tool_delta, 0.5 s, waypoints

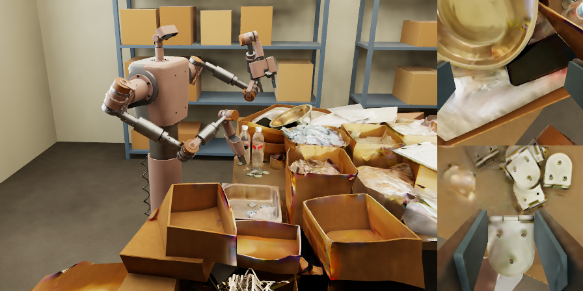R 128 792 1922, 37 92 14, 35 1 -94, 31. L 275 448 2166, 27 96 -8, -87 21 -44, 78. Camera 868, 0 34 94, 100 0 0

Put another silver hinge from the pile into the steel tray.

R507535454500502501469 L500500500
